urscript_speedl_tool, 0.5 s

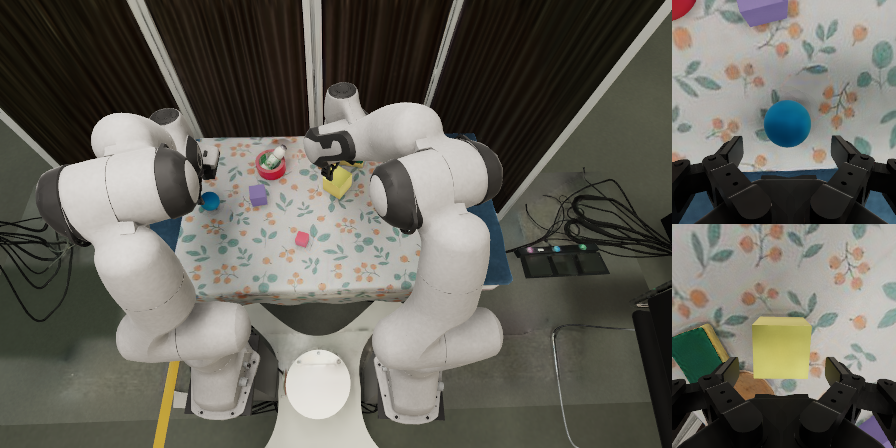R 11 1032 730, -2 100 0, -57 -1 -82, 85. L -408 1050 659, -1 100 -1, -3 -1 -100, 85. Camera 1144, 0 89 46, 100 -1 0

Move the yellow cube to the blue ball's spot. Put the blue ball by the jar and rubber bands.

speedl(in_tool([0.000, 0.001, 0.001, 0.00, 0.00, 0.00]), a=5) # right
rq_move(0) # right
speedl(in_tool([0.000, 0.001, 0.000, 0.00, 0.00, 0.00]), a=5) # left
rq_move(0) # left
